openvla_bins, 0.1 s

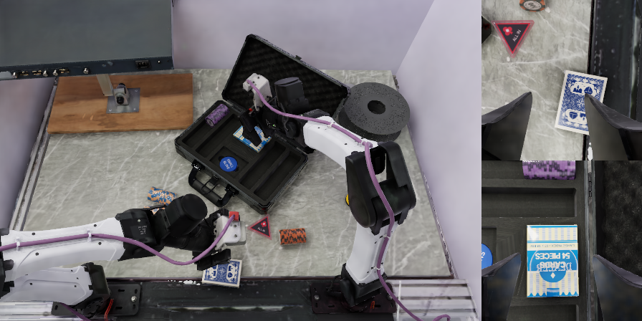R 37 -99 1047, -62 -16 77, 64 -67 37, 76. L -35 200 873, 76 26 59, 7 87 -48, 57. Camera 958, 2 -51 -86

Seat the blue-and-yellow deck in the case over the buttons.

128 130 131 126 128 128 224 128 128 128 128 128 128 167
